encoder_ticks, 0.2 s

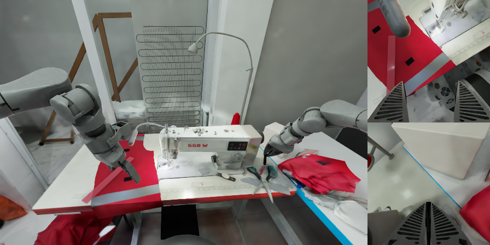R joints 7 -65 -93 -61 138 -42 -28, 508 -465 61, 43 6 -90, -51 -81 -30, 9. L joints -5 75 74 -119 -149 72 63, 291 242 163, 18 -9 -98, -46 -89 0, 119. Base. Camera -117 26 630, 87 -3 -50, -3 -100 1
2122,1310,990,1352,3617,1575,1727,9,1990,2900,2887,699,357,2870,2769,119,0,0,2048

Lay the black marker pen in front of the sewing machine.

2123,1310,990,1352,3618,1576,1727,3,1990,2900,2887,699,357,2870,2769,119,0,0,2048
